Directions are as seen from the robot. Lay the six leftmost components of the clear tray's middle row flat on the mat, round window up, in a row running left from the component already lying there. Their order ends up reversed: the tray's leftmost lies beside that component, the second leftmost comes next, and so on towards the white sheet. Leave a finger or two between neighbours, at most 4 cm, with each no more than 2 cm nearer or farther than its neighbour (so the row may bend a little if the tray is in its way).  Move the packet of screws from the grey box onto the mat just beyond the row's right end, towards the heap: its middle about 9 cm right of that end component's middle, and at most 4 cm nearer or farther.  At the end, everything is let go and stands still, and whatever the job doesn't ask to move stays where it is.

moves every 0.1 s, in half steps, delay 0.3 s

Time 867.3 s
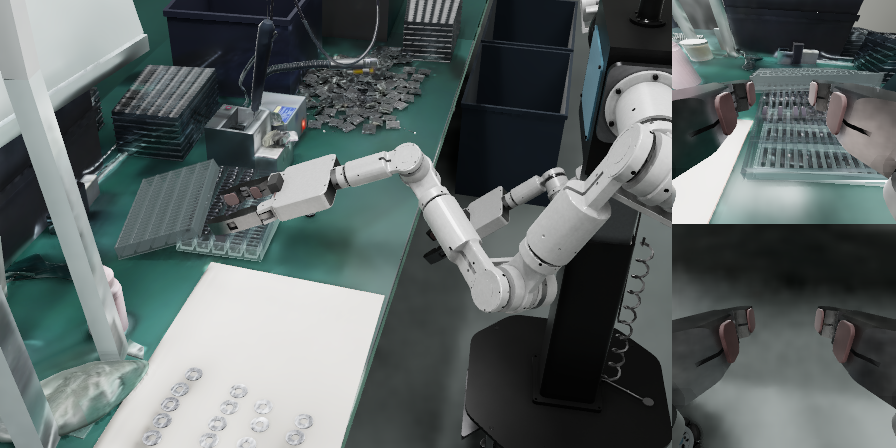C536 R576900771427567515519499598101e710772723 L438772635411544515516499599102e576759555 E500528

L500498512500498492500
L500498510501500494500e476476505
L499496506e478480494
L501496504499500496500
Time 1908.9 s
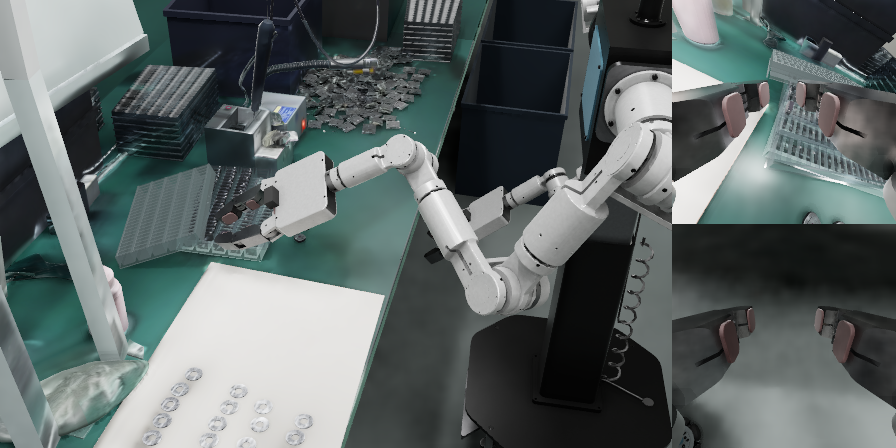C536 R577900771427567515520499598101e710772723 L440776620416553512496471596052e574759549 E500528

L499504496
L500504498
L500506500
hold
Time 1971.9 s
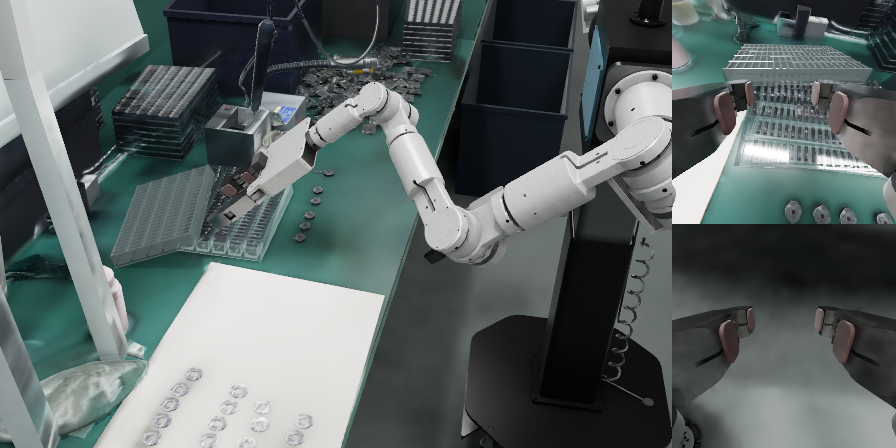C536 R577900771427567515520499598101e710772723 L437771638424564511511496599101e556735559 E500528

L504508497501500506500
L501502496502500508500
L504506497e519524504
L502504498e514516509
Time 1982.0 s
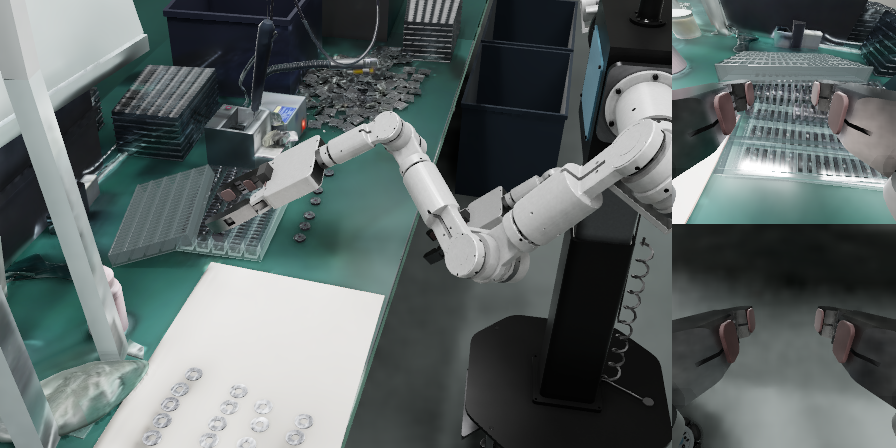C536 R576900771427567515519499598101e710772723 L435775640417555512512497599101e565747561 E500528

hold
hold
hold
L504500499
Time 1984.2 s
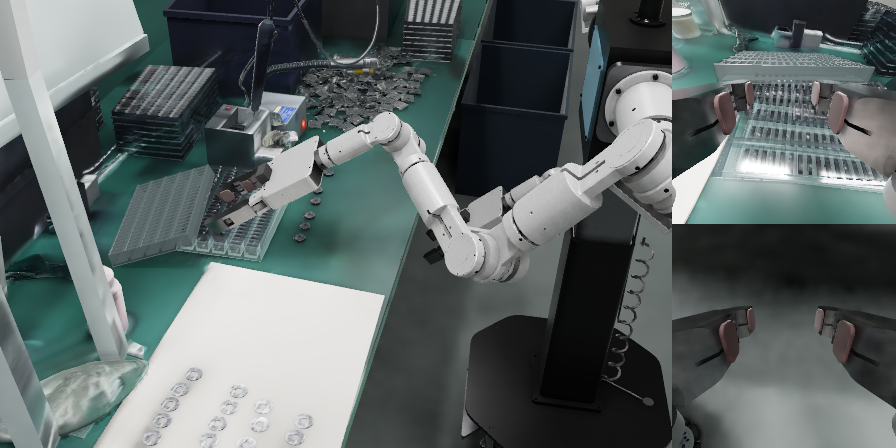C536 R576900771427567515519499598101e710772723 L435775640417555512512497599101e565747561 E500528

L498488500
L496488501
L496486501
L498486500
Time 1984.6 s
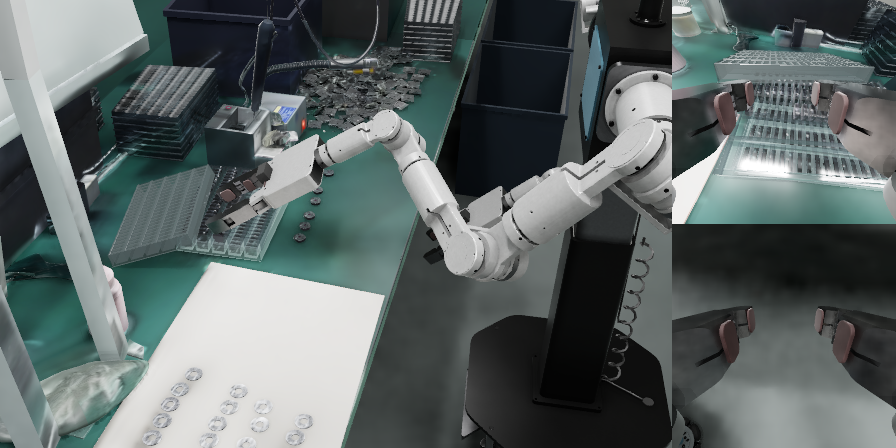C536 R576900771427567515519499598101e710772723 L435775640418556512512496599101e564746561 E500528

L504490511502500498500
L512494522501498496500
L515492526499498496500
L515496526499500494500
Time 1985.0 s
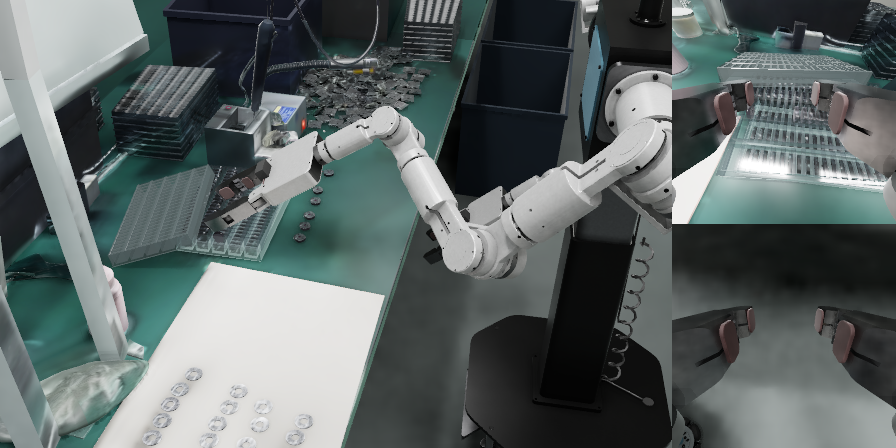C536 R576900771427567515519499598101e710772723 L435773640419557512511495599101e563744563 E500528

L513494526501500494500
L513494524
L513496526501500496500e489476514
L509498517e485476507
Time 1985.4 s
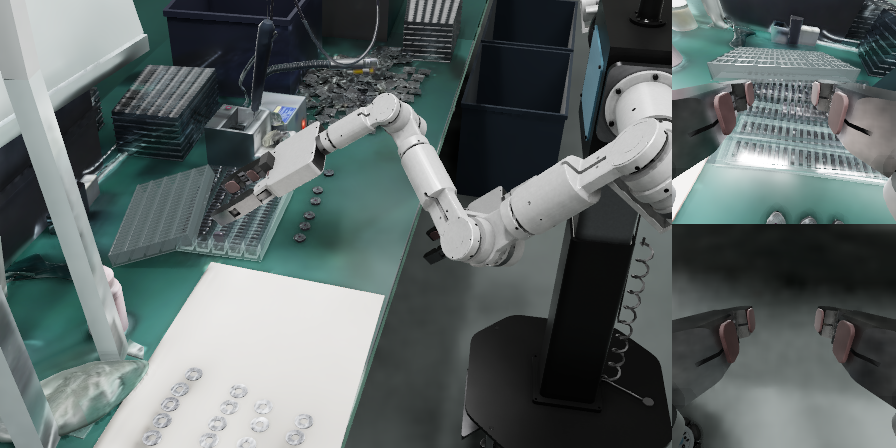C536 R576900771427567515519499598101e710772723 L439772646421560511510495599101e563741568 E500528

L507492515499500496500
L512496520
L513494526499500496500
L513496524501498494500e492470522
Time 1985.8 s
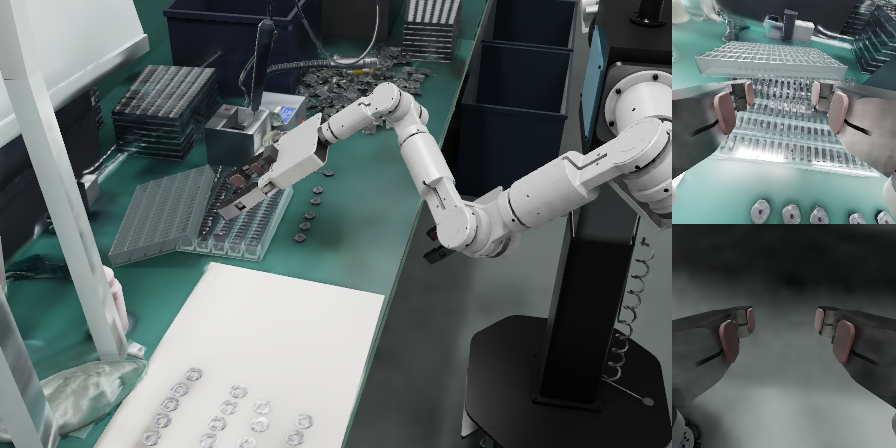C536 R576900771427567515519499598101e710772723 L441773649423563511509494599101e561737571 E500528

L513494526501498494500e489468518
L513494524499500494500
L513494524499500494500
L509494517
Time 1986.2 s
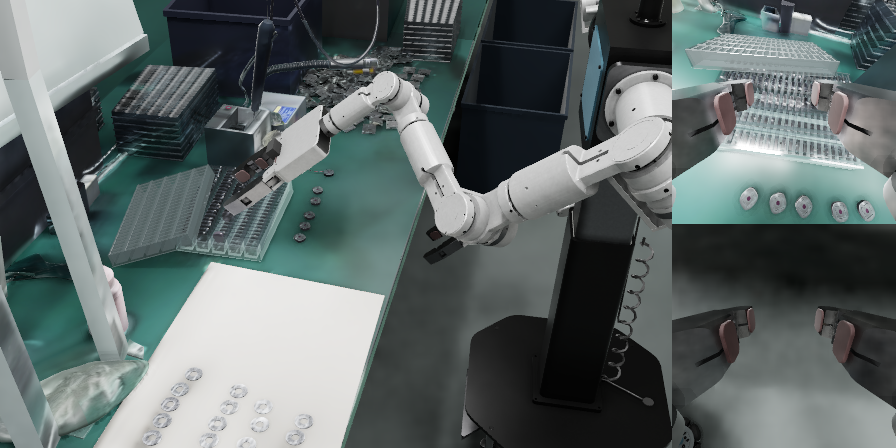C536 R576900771427567515519499598101e710772723 L444772654426567510507493599101e560733576 E500528

L511500514500500492500
L517508515501498484500e485448519
L518506517500498482500e482432524
L506496509498500488500
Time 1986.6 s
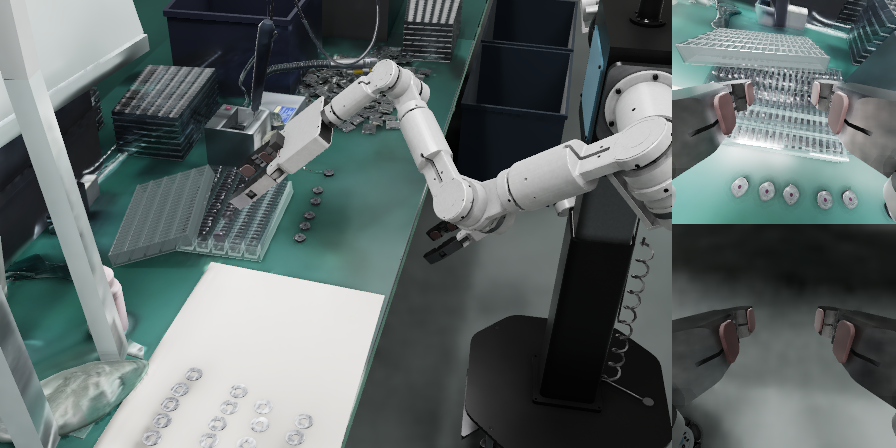C536 R576900771427567515519499598101e710772723 L447773658430571510507493600101e559726581 E500528

L503504504499500494500
L504514499499498494500
L502514500
L500506502e492494489
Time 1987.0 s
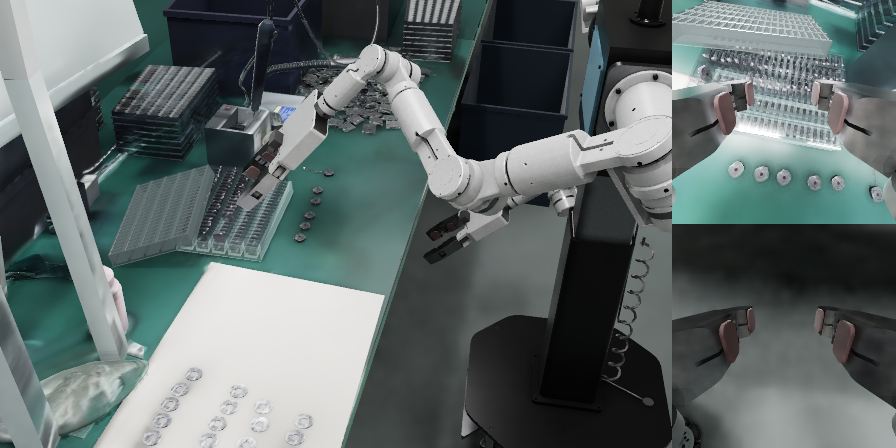C536 R576900771427567515519499598101e710772723 L450774661437577509505492600101e557718584 E500528

L500508500e491498485
L498506498
L500506500
L504504501
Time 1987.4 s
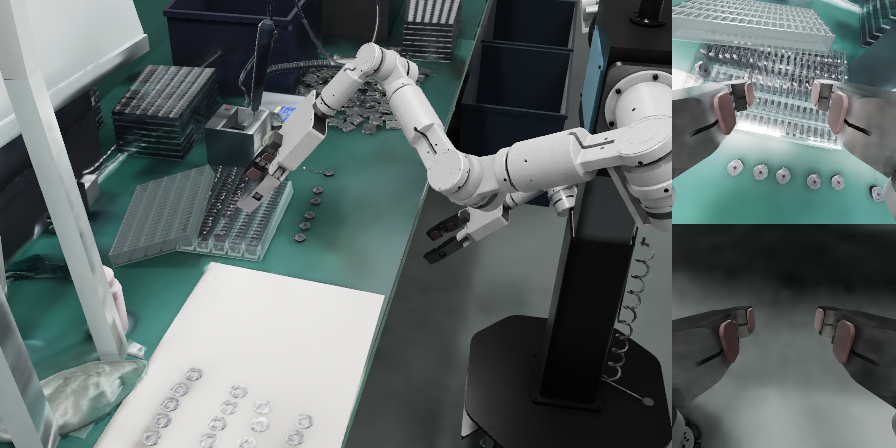C536 R576900771427567515519499598101e710772723 L450776661439579508504493600102e557716584 E500528

L509502502
L509502506
L509502506
L511500506
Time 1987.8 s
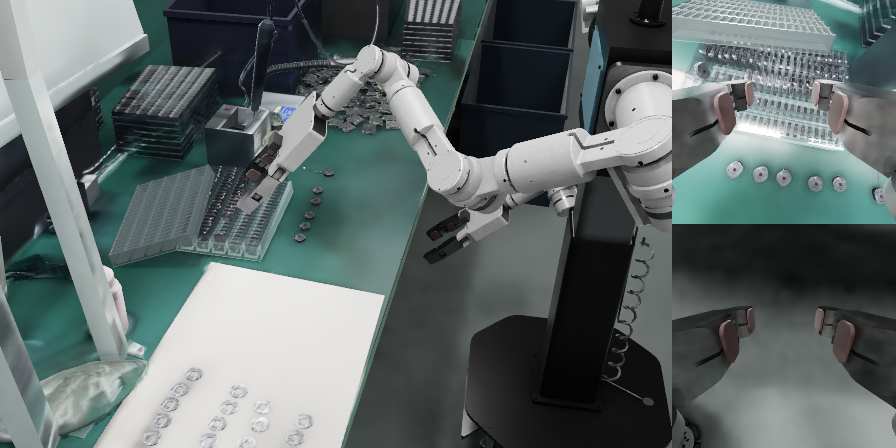C536 R576900771427567515519499598101e710772723 L451776661438578508505493600101e557717584 E500528

L511502504
L507504503
L507502505
L507500505
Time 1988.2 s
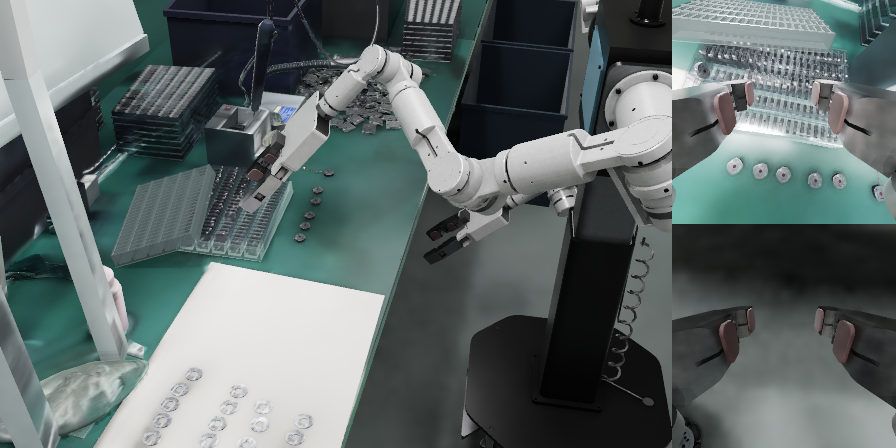C536 R576900771427567515519499598101e710772723 L452776661438578508505494600102e557718584 E500528

L507502503
L507502503
L505502503
L505502503
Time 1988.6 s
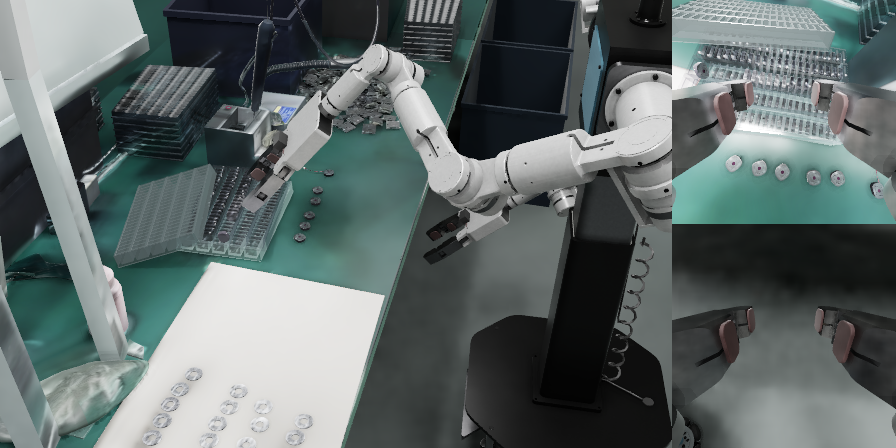C536 R576900771427567515519499598101e710772723 L453776662438578508505494600101e557718584 E500528

L500500502
L496498503
L494490501
L494484501
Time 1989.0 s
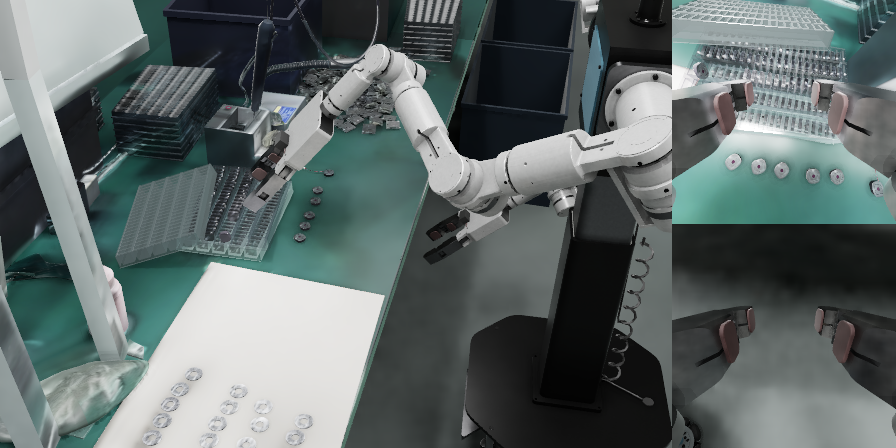C536 R576900771427567515519499598101e710772723 L454776662438578508505494600102e558718584 E500528

L496488501
hold
hold
hold
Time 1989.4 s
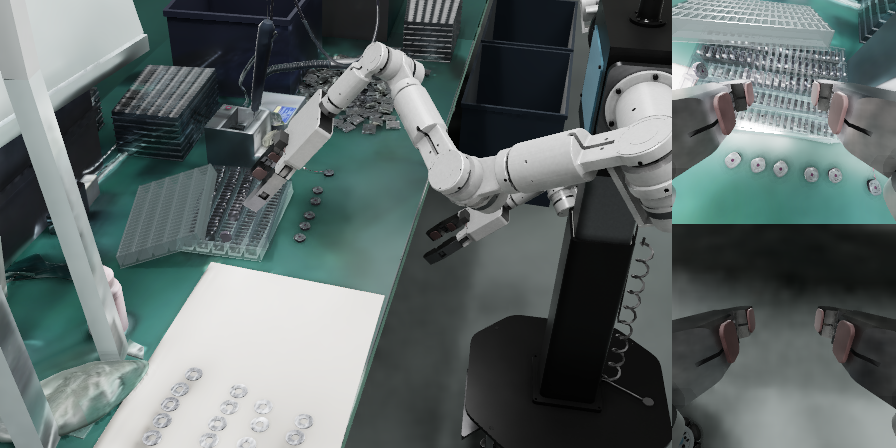C536 R576900771427567515519499598101e710772723 L454775663439579508504493600101e557717585 E500528

L494492491501502506500
L488486482500504510500
L488486482498504511500
L488488480498502511500
L488488482500502510500
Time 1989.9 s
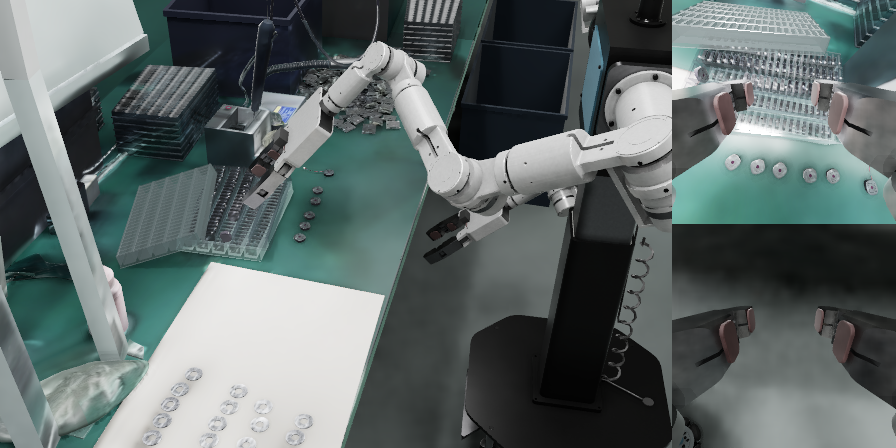C536 R576900771427567515520499598101e710772723 L452773661436576509506493600101e557719582 E500528

L488494480500502508500
L487498476499502506500
L487500474499502506500
L487500474500502508500e508534480
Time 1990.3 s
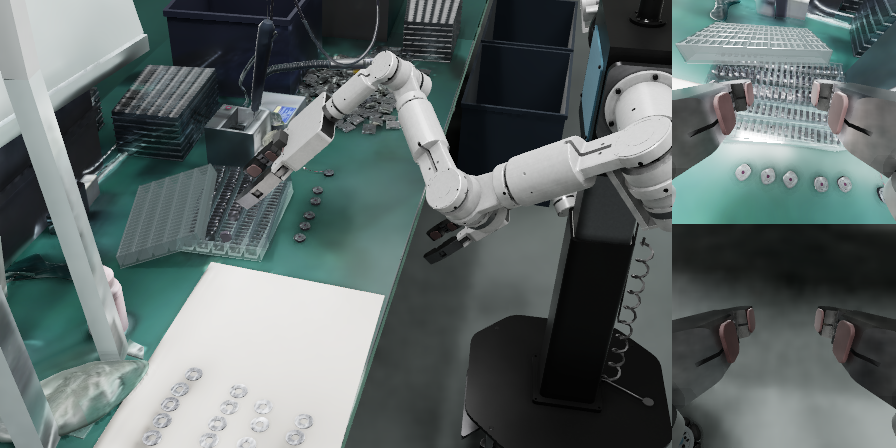C536 R576900771427567515520499598101e710772723 L450771657431572510508494600101e556724576 E500528

L489500476500502508500e511536484
L489502476499500506500
L493502483
L493502483501502504500
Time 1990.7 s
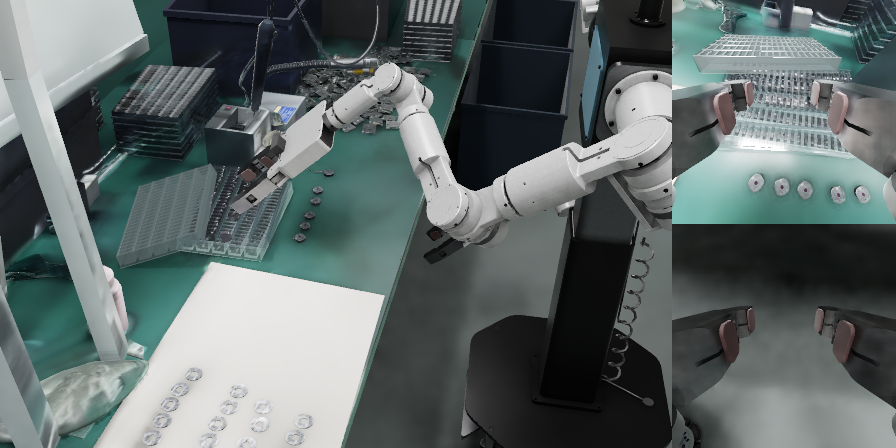C536 R576900771427567515520499598101e710772723 L447771652427568510509495599101e556729571 E500528

L492502479501502506500
L493504477499500506500e516534491
L494502481e520534496
L497506486501500504500
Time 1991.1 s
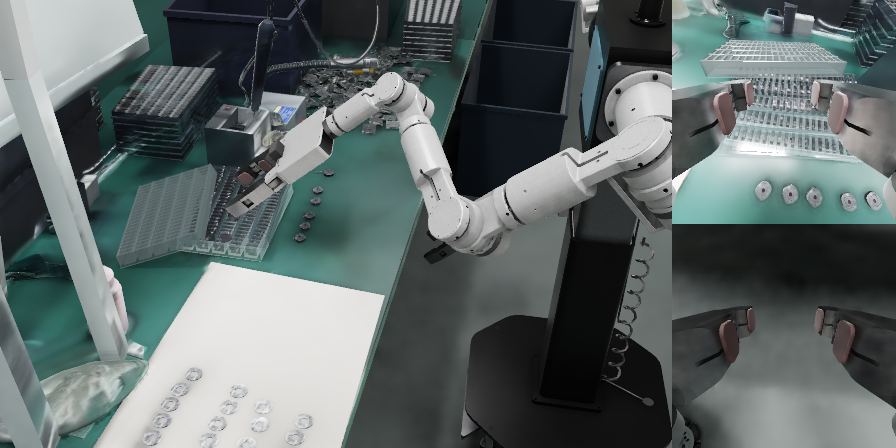C536 R576900771427567515520499598101e710772723 L445771648425565511510495599101e557734567 E500528

L495502487
L497504486501500504500
L495502487e513522493
L496502489499500504500e514522497
